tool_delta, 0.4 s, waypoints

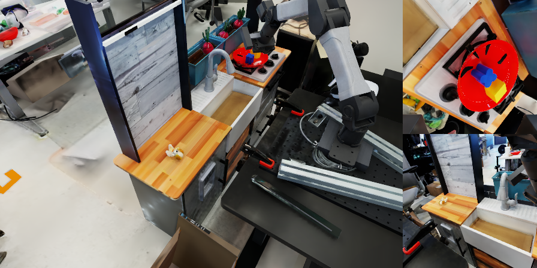R 295 617 1100, -13 87 47, -23 -49 84, 35. Camera 880, 0 74 68, 100 0 0

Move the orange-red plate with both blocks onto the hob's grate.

R500497505501500500502
